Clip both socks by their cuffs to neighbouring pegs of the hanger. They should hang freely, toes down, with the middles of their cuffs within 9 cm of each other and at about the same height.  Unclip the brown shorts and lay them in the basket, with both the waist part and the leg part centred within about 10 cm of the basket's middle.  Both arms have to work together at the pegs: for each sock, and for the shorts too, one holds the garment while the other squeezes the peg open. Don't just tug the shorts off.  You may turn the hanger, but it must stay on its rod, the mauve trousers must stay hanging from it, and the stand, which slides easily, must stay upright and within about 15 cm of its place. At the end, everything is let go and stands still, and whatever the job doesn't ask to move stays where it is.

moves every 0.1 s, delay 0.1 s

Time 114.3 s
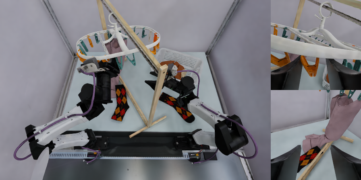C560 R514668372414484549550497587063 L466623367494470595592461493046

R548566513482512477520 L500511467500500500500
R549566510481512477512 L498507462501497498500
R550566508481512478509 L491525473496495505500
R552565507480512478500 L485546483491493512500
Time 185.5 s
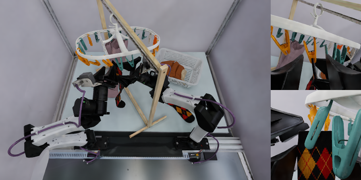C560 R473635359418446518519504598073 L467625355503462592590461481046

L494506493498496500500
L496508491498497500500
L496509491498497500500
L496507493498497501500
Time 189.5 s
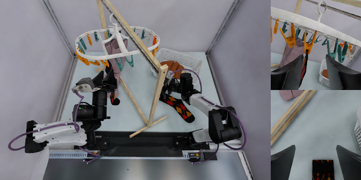C560 R534711378422538550553496585085 L465627351500463593591461485046

R539564496487500482500
R523553495492499489500
R509535492495498495500
R505522493497498498500
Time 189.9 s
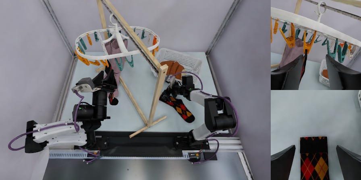C560 R545729379431556546554496584085 L465627351500463593591461484046

R504514493
R503512493
R502513492497500500500
R502513492496500501500
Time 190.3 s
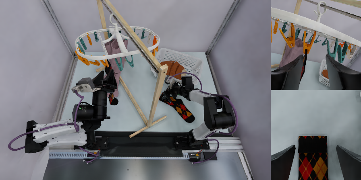C560 R546730379432557546552495585085 L465627351500463593591461484046

R501512492496500501500
R501508494497500501500
R500503497
hold
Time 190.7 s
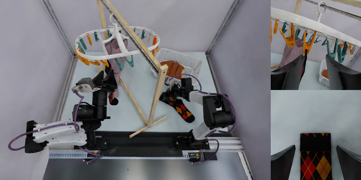C560 R546733377432559544552497585085 L465627351500463593591461484046

R499498500
R499498499
R499499499
R499499499
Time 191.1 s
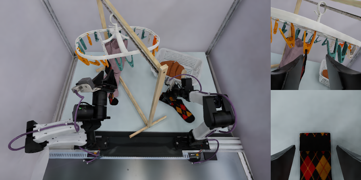C560 R546733377432558544553497585085 L465627351500463593591461484046

hold
hold
hold
hold
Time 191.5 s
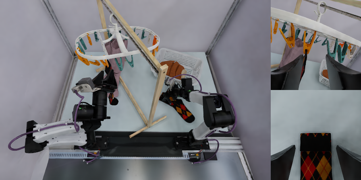C560 R546733377431558544552497585085 L465627351500463593591461484046

R501503499
R501506498500499500500
R502509498
R502511499
R501512499
R501512499
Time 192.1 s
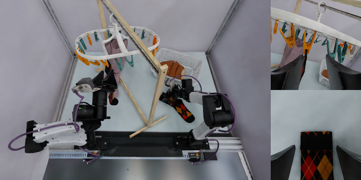C560 R546735376431558543552499585085 L465627351500463593591461484046

R500507501
R500506502
R500507503
R500508503
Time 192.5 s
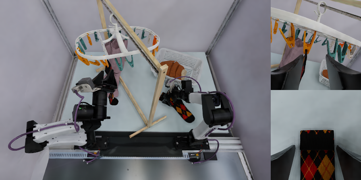C560 R546738376431558543552499585085 L465627351500463593591461484046

R500510502
R500507502
R500504502
R500503501
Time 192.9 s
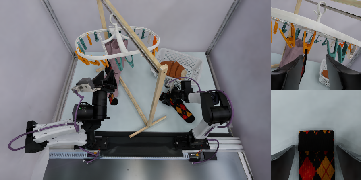C560 R546739376431557544552498585085 L465627351500463593591461484046

R500503500
R500503500
R500503499
R500503499
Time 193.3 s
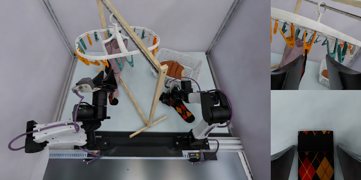C560 R546739377431557544552498585085 L465627351500463593591461484046

R500502499
R500502499
R500502499
R500502499
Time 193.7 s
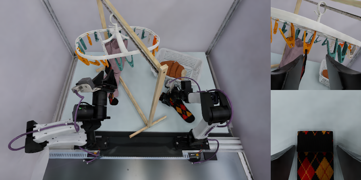C560 R546740377430557544551497586085 L465627351500463593591461484046

R500502499
R500502498
R501502498498500499460
R501501499498500499460
R501501498498500500460
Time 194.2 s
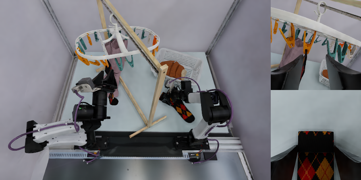C560 R546740377430557544551496586074 L465627351500463593591461484046

R501501498498500500460
R501501498498500500460
R500501498
R500501498
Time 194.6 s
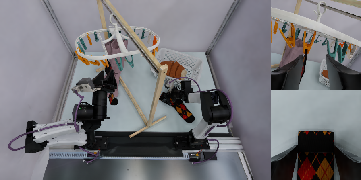C560 R546740377430557544551496586073 L465627351500463593591461484046

R500501498
R500501498
R500501498
hold
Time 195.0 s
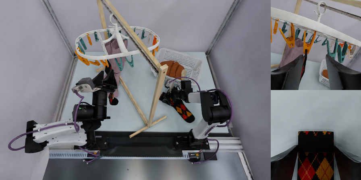C560 R546740377430557543551497586073 L465627351500463593591461484046

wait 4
R500485499
R501469499
R505446496505501508490 L503495496501501509500
R508425495512501517490 L506490493502502517500
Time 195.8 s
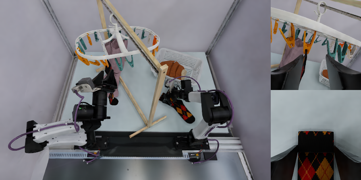C560 R547738375430560540551502586073 L465627351500463593591461484046

R495412499520500522490 L514488492503504524506
R478413496523497523490 L521485491504506527506
R457423492522494521490 L527491497502507523507
R446425495523492519490 L530500503500508518500
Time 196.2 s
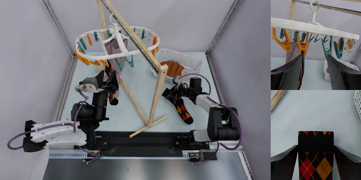C560 R547718373424543549554501584073 L468625350510462592595477480052

R443421499524494520490 L525508509496506511500
R445416502526496521490 L521514512494504505500
R449414501525499523490 L513510510495502501500
R451412501524501525490 L506503505497501498500
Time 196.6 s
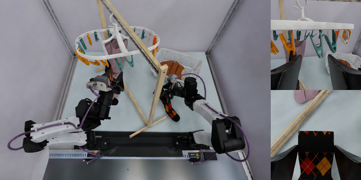C560 R530702368414524545546499589073 L475628352520467592596490476054

R453408499522503528490 L502496502498501497500
R455405497521504532490 L499493501499500496500
R457401494519504536490 L498492501500500496500
R459397492517504539490 L497491501500500496500
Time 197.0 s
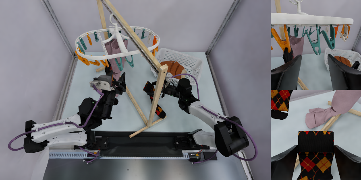C560 R514686365410504543543499590073 L477630352521469593596490474054

R462396491513503542490 L497492501500499497500
R464392489510503545490 L498494500
R473394491510503544490 L499498500
R482400491509503542490
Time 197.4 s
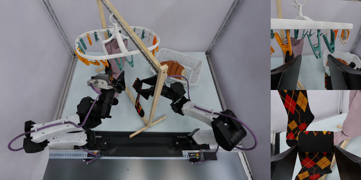C560 R498671361411480541540509591073 L476628353520468592596487474054

R497418494509504533490
R507433496509505526490
R512443496510505520490
R512449496510504517490
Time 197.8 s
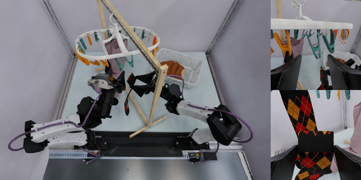C560 R493661361416465542538517591073 L476628353520468593596487474054

R510452495511503516490
R510453494511503515490
R509456494511503514490
R508465493509502511490
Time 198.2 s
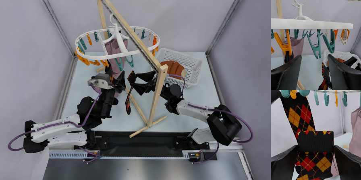C560 R494656361419459543539518590073 L476628353520468593596487475054

R507474493507501508490
R506482494505500505490
R504487495504500504490
R502493497502499502490
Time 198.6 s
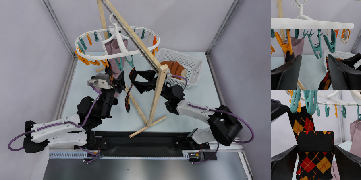C560 R495649360424451542539515591073 L476628353520468593596487475054

hold
R499504500
R498505501
R498505501
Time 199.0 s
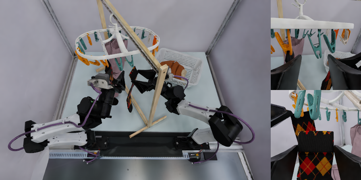C560 R496647359425448541539515591073 L476628353520468593596487475054

R498505501
R498505501
R498505501
R499504501
R499504501
R499504501
R499504501
R499504502
R499504502 L501498501497499500500
R499504502 L501496502494498501500
R499503501 L501493503490497502500
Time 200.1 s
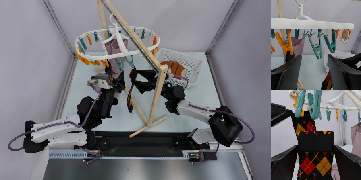C560 R496647359424449540539515591073 L476628353519469593596487476054

R499503501 L502492503488496502500
R499502501 L502495503487496502500
L503500503487496503500
L504504508489497504500
